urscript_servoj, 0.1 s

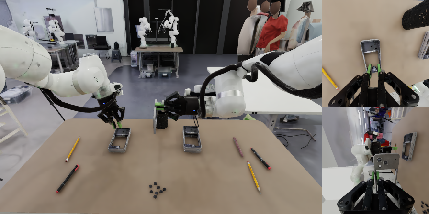R joints -20 26 42 -112 91 115 -43, 570 11 239, 0 100 0, 0 0 -100, 5. L joints -2 21 -12 -101 -10 125 -6, 637 215 96, 0 -23 -97, 0 -97 23, 18. Camera -104 -9 585, 89 1 -46, 1 -100 0
servoj([-0.3449, 0.4458, 0.7267, -1.9465, 1.5956, 2.0064, -0.7578]) # right
rq_move(239) # right
servoj([-0.0299, 0.3694, -0.2091, -1.7562, -0.1793, 2.1830, -0.1122]) # left
rq_move(198) # left

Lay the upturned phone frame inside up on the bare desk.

servoj([-0.3449, 0.4461, 0.7267, -1.9460, 1.5940, 2.0064, -0.7578]) # right
rq_move(255) # right
servoj([0.0635, 0.3365, -0.2835, -1.8300, -0.4388, 2.2222, 0.0806]) # left
